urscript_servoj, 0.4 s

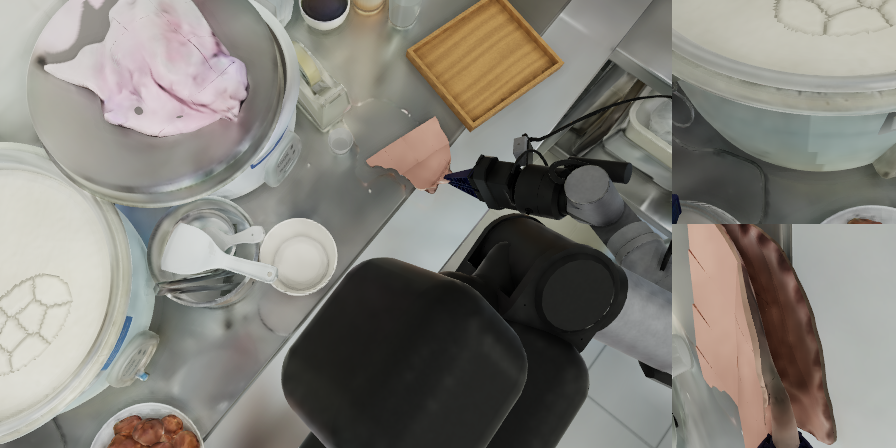R joints 56 -24 -26 -114 -111 39 -76, 145 -413 42, 77 8 -63, -63 3 -77, 9. L joints 45 67 59 -123 110 50 118, 346 404 300, 76 -33 -57, -41 -91 -2, 103. Camera 117 -4 1072, 14 -19 -97, -80 -60 0
servoj([0.9842, -0.4268, -0.4551, -1.9976, -1.9438, 0.6891, -1.3195]) # right
rq_move(233) # right
servoj([0.7870, 1.1751, 1.0277, -2.1512, 1.9169, 0.8749, 2.0594]) # left
rq_move(0) # left

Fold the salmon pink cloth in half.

servoj([0.9887, -0.4775, -0.4210, -2.0146, -1.8643, 0.6376, -1.2521]) # right
rq_move(255) # right
